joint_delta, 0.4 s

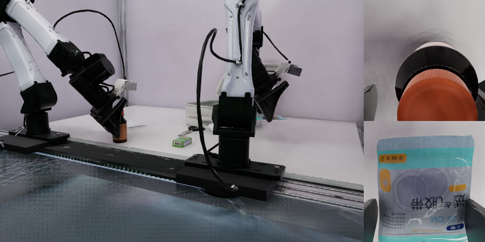R joints 12 92 61 -45 32 69, 323 -301 90, 31 -47 -82, -87 -50 -4, 63. L joints -77 64 21 -17 -31 -36, 114 109 37, 59 -31 -74, -52 -85 -6, 65. Camera -570 -490 237, 87 46 -19, 47 -88 0

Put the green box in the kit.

R564597729543388230460 L503455629336479479501
